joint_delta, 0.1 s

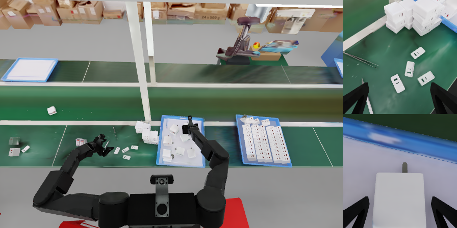R joints -55 21 75 -46 -71 -14 28, 657 -200 27, 63 11 -77, 17 -99 0, 81. L joints 29 -69 -42 83 63 -36 -24, 444 373 169, 54 -55 -64, -71 -71 1, 82. Camera -116 -16 1338, 57 -3 -82, -2 -100 2

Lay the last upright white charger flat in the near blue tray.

R502501499495501495497502 L500500500500500500500501
